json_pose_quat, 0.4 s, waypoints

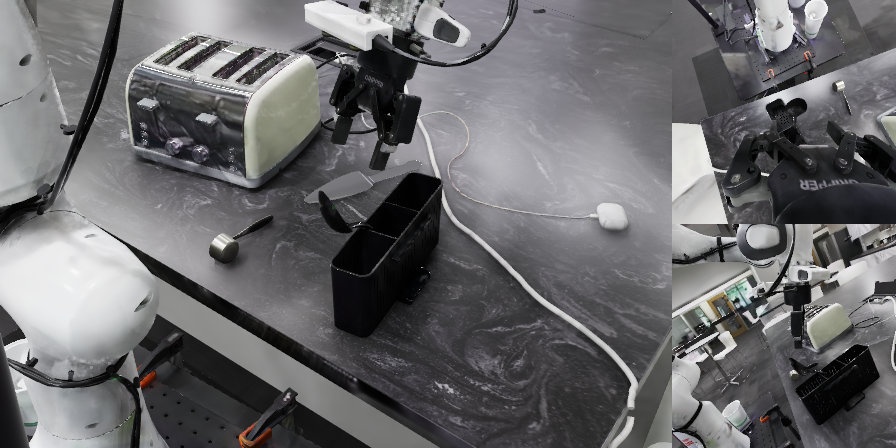R 402 -96 225, -40 10 -91, 43 90 -9, 87. Camera -310 -517 738, 67 43 -60, 53 -85 0
{"arm": {"position": [0.402, -0.096, 0.225], "rotation": [0.212, -0.226, -0.951, -0.001], "gripper": 0.087}}

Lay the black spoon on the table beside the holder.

{"arm": {"position": [0.367, -0.087, 0.141], "rotation": [0.200, -0.234, -0.952, -0.003]}}
